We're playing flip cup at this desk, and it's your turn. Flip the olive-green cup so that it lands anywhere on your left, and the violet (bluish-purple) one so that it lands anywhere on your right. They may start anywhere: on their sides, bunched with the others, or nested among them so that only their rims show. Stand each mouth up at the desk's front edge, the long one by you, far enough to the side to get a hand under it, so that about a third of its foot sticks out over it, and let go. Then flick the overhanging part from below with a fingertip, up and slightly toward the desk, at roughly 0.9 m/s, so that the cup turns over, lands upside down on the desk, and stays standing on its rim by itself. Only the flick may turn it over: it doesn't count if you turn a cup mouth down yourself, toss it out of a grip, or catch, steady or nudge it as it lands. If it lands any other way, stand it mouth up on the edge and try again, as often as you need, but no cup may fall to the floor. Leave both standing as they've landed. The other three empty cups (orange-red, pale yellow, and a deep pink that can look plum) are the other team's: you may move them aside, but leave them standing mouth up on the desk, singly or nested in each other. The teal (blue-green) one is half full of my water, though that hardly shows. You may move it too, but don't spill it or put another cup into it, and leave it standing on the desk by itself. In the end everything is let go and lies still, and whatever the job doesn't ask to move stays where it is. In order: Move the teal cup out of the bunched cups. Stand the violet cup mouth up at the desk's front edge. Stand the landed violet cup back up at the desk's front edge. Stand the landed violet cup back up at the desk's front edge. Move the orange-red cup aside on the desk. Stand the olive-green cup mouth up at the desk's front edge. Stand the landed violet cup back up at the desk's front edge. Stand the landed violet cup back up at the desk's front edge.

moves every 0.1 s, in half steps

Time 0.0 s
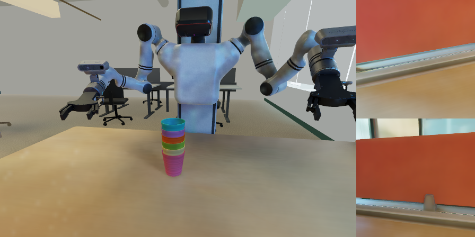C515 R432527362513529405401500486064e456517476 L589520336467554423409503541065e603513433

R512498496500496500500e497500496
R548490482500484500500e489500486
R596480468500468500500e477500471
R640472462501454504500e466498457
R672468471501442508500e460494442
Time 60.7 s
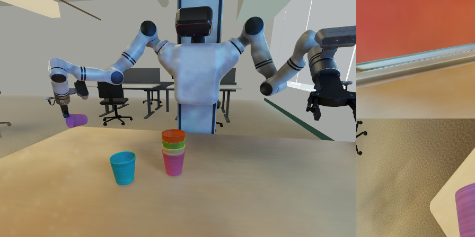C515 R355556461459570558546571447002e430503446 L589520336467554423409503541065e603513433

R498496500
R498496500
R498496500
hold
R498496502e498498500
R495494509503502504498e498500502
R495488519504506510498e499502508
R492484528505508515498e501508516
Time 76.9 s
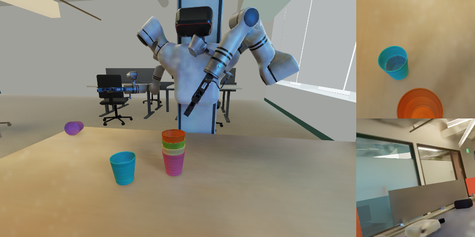C515 R389524488414498448449517584063e480478523 L511531386449586495515515598035e587498401

L464550500500498502487
L476530502e509502503
L480526501e512496496
L481528495
L481528497
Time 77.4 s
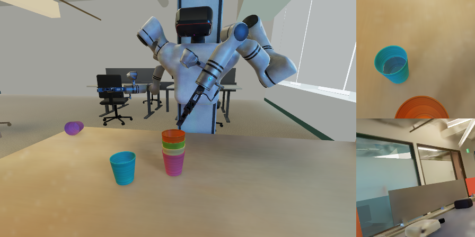C515 R389524488414498448449517584063e480478523 L504541386449586494514515598023e587500403

L486520502
L488518502
L488516502e507492491
L490516502e510488488
L493512495
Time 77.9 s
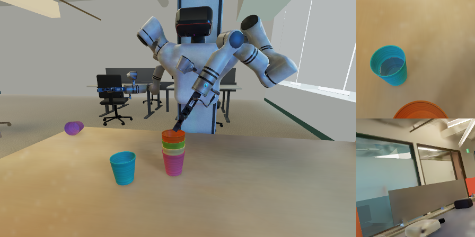C515 R389524488414498448449517584063e480478523 L501545386449586494514515598023e588500403

L493512497
L492510499
L490510502
L494508501e503492491
L496504503e505490491
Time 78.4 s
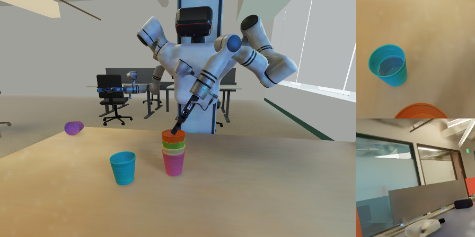C515 R389524488414498448449517584063e480478523 L500548386448586494514515598023e588500403

hold
hold
hold
L498498500500500500477
L500500500500500500477
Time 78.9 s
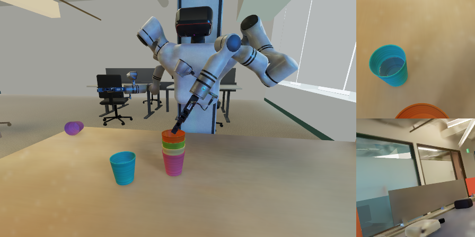C515 R389524488414498448449517584063e480478523 L500547386448585494514515598008e588499402

L500500500500500500487
hold
hold
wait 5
L500462500
L500424500
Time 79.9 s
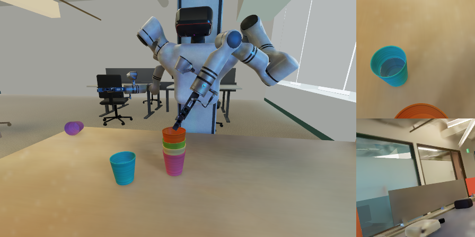C515 R389524488414498448449517584063e480478523 L500543386449586495513514598002e588497401

L498406498
L500408498
L519432491
L536458482
L528484485
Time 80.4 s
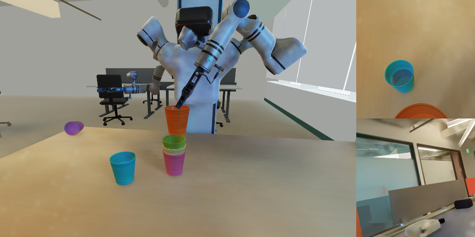C515 R389524488414498448449517584063e480478523 L503526384448585494514515598002e587488394

L511496494
hold
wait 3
L528502485500490500498
L554504471500480500498
L563506465500478498498
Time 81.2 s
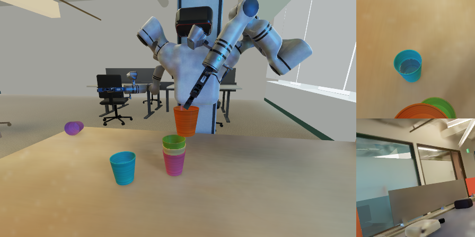C515 R389524488414498448449517584063e480478523 L510526380449585490506515599002e592489395

L557520466500478498498
L556532468500478500498
L556538468500478500498
L548548474500482500498
L541558479500486500498
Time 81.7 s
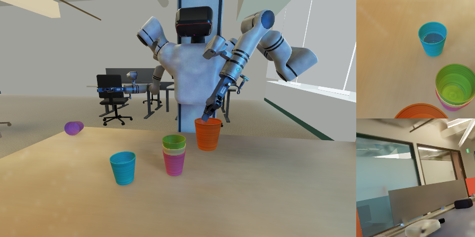C515 R389524488414498448449517584063e480478523 L523533373452586482490516598002e602494402

L537562482502486500498
L520538488502490500498
L513542494500494500498
L509556494500496502498
L515566495502492502498
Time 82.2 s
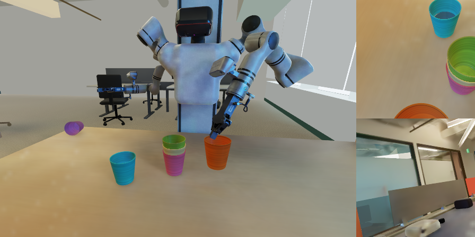C515 R389524488414498448449517584063e480478523 L529547370454586478483515597002e607500411

L507542495
L504534499
L500532498
L502534500
L500526498500498500498
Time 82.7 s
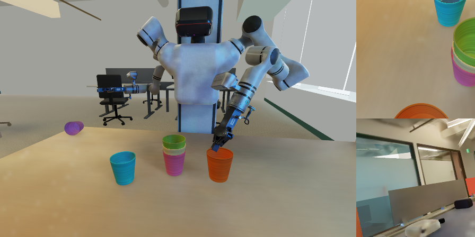C515 R389524488414498448449517584063e480478523 L531557369454586477480515597002e608504417

L500522500
L498514500
L498514500
L498514500
L498514500
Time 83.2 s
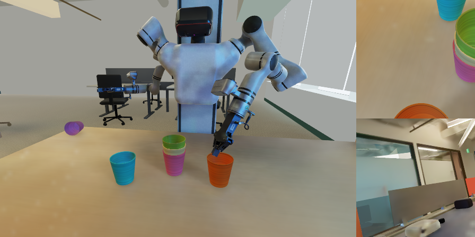C515 R389524488414498448449517584063e480478523 L531561369454586477480515597002e608505419

L498514500
L496510501
L496504501
hold
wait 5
L500500500500500500520
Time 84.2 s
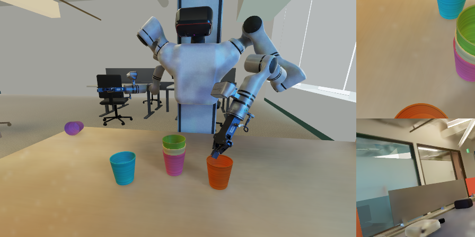C515 R389524488414498448449517584063e480478523 L531563369454586477480515597004e608506420

L500500500500500500520
L500500500500500500516
L500500500500500500505
hold
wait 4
L513472508
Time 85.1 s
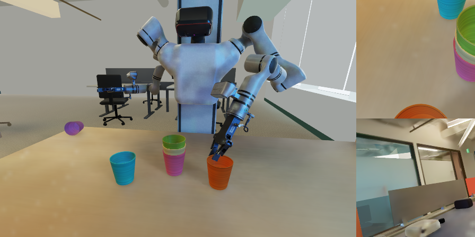C515 R389524488414498448449517584063e480478523 L531562369454586477480515597022e608505419

L529446515
L519436507504498501500
L502442500511498502500
L485434494509502507500
L485436496509502507500
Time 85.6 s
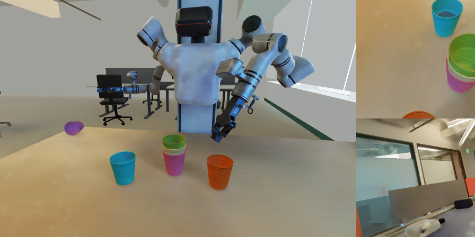C515 R389524488414498448449517584063e480478523 L532548370451585481479509597022e610501413

L458428493518500509500
L431418489522500512500
L438440490516502512500
L461476496511502506500
L476494500509500503500
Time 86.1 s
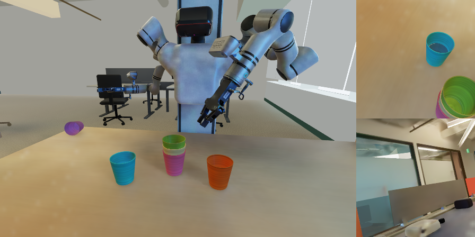C515 R389524488414498448449517584063e480478523 L520534368444583494478492597022e601493401

L478492500507502503500
L482494499505500503500
L484494499505500503500
L484494499
L484494499505500503500
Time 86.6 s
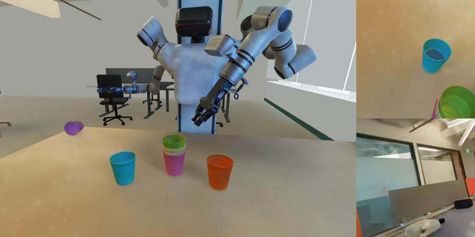C515 R389524488414498448449517584063e480478523 L516533368443582498479488597022e598492399

L486494498505500503500
L492496499
L496496501
hold
hold
L480522499
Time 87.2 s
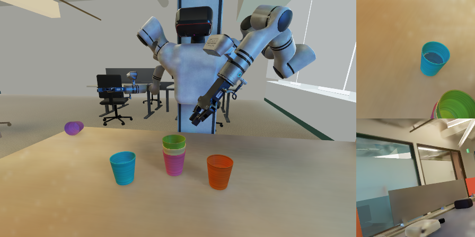C515 R389524488414498448449517584063e480478523 L515532368442581499479486597022e597491398

L464546500
L462550504
L466544502
L469542499
L472536501
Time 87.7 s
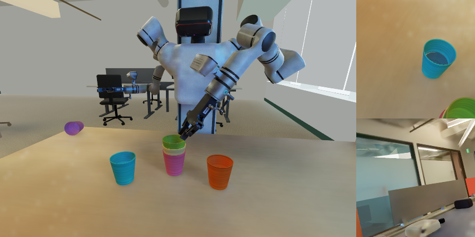C515 R389524488414498448449517584063e480478523 L506544367442581499479486597022e591496400

L476528502
L484520503
L488516502
L488516500
L490514500
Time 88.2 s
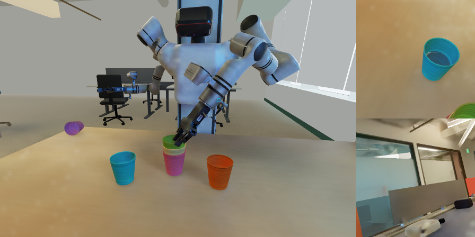C515 R389524488414498448449517584063e480478523 L502549368441581499479486597022e588498401

L490512500
L492512499
L492512501
L492512501e505496495
L494508501e507494495
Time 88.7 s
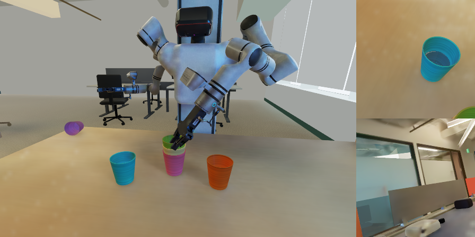C515 R389524488414498448449517584063e480478523 L499552368441581500480486597022e587498401

L501500496
L503500495
hold
L502500498500500502478
L502500498500500502478
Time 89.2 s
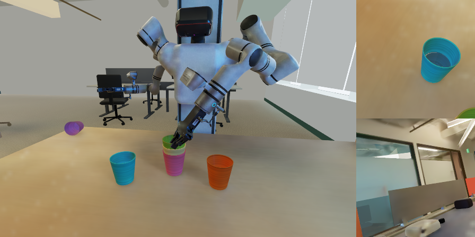C515 R389524488414498448449517584063e480478523 L499552368441581500480486597008e587497401

L504500497500500500488
L502500500
hold
hold
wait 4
L500462500
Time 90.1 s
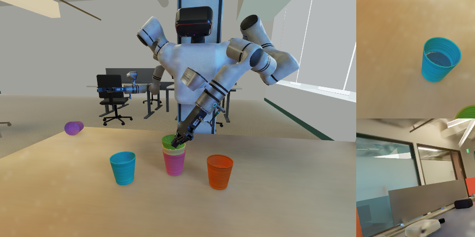C515 R389524488414498448449517584063e480478523 L499552368441581500480486597003e587497401

L500424500
L499404496
L502408498
L522428509
L540448522
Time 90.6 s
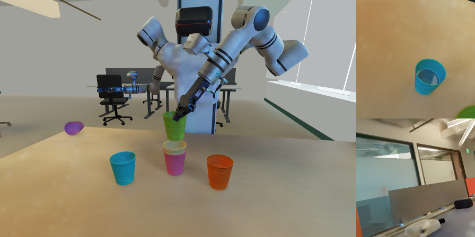C515 R389524488414498448449517584063e480478523 L502530370441580500480486597003e589489395

L548478522
L541494517
L533500515
L524500512
L520500509
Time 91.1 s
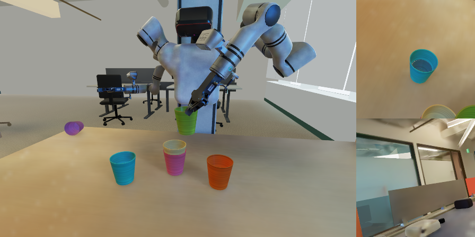C515 R389524488414498448449517584063e480478523 L510528374441581500481486597003e596490397

L517500507
L515500506
L513500506
L513500506
L513498506
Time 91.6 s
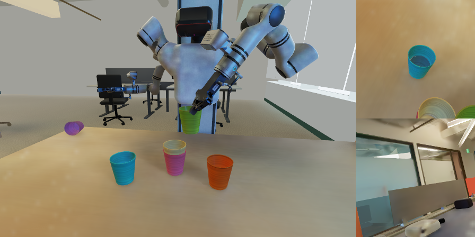C515 R389524488414498448449517584063e480478523 L514528376441581500480486597003e599491398

L509500503
hold
hold
hold
L502502502e504502501
L507506507504500501498e511504506
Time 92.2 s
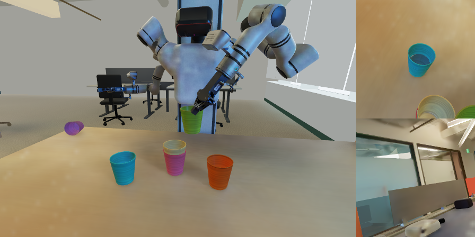C515 R389524488414498448449517584063e480478523 L515528376441581500480486597003e601491400

L515512516509502505498e521508515
L522520523513502506498e532512523
L529524530516502510498e542514532
L535526537518502511498e549516540
L541526542521498515498e555516550
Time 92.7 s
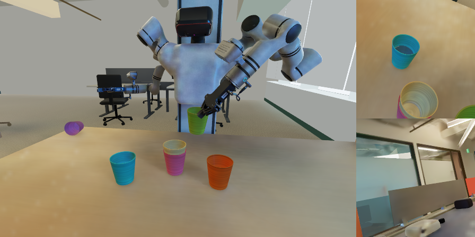C515 R389524488414498448449517584063e480478523 L521533384435575512485472595003e610494407

L542520546523496518498e559516561
L546516545524492522498e560512569
L545510541523488527498e562508581
L551506536523480529498e562502591
L554500530523474529498e559496598
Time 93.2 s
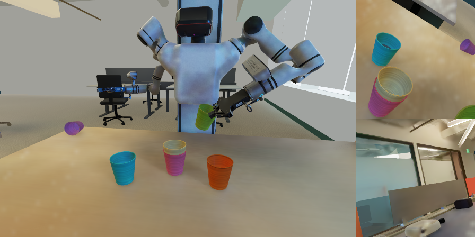C515 R389524488414498448449517584063e480478523 L532535395418554517486452587003e625496426

L560498520521468529498e554488605
L568496509517460528498e547480612
L579500499514452524498e540470617
L592506491513446520498e532460618
L609514486512440514498e521452616
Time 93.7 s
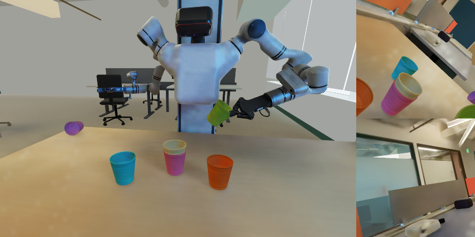C515 R389524488414498448449517584063e480478523 L549534395406534492471439574003e635491452

L628522489511436506498e511442616
L643532496510434498498e502434611
L658542510511432490498e495428602
L671548528513432484498e485422594
L679550549516436477498e479420583
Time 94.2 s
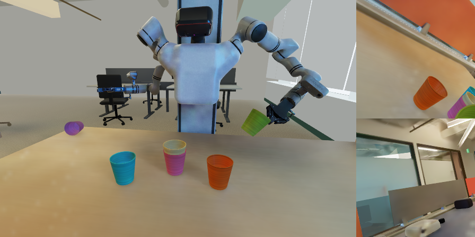C515 R389524488414498448449517584063e480478523 L590543397431541441431439538003e634472480

L680550571518440473498e475420571
L678546592519444470498e471420560
L669538612523448468498e468422550
L655528624525452467498e466424542
L640518635527458469498e467428532
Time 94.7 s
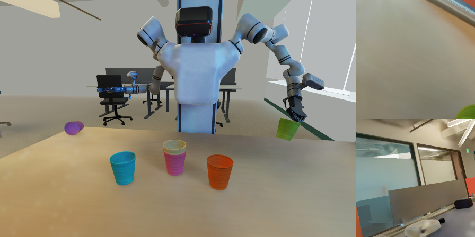C515 R389524488414498448449517584063e480478523 L633552422477566428409460492002e627454493

L622510636528464471498e469436523
L603500629524470474498e472444517
L582496616521476478498e476454512
L562492595519480483498e481464507
L542492572514486488498e487472504
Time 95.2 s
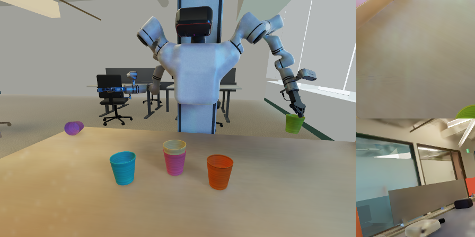C515 R389524488414498448449517584063e480478523 L655552450507580440408483466002e621442497

L523494543509492492498e492484501
L509498519e496494501
L501500504
hold
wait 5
L500518500498500498498
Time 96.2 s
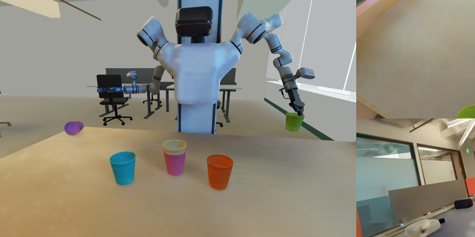C515 R389524488414498448449517584063e480478523 L656551453511581443408486463002e620440497

L502532502495500497498
L500534498
L497526494494500501498
L497522496
L495518497496500499498
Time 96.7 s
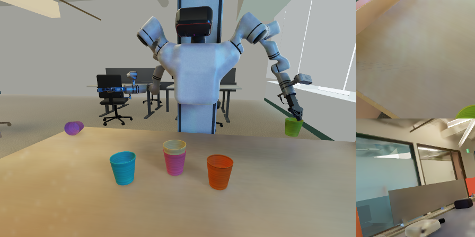C515 R389524488414498448449517584063e480478523 L657558454512579440408486463002e620448499

L497514494
L499514496
L500516498
L498516498
L498510498
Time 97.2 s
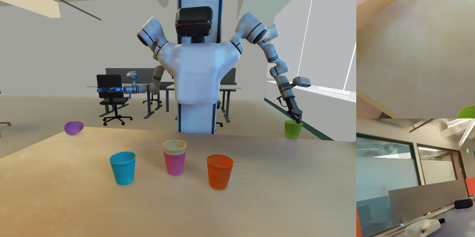C515 R389524488414498448449517584063e480478523 L657562454513579439408487463002e619452500

L497506496
L498504498
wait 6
L500502498
L499504496
L500502498
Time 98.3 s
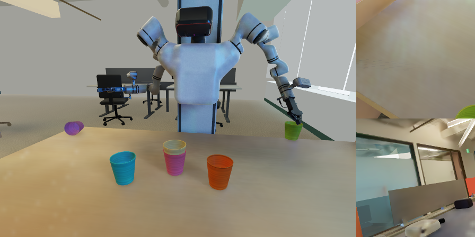C515 R389524488414498448449517584063e480478523 L657563453513578439408486463002e619453500

hold
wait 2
L500500500500500500540
L500500500500500500540
L500500500500500500540
L500500500500500500535
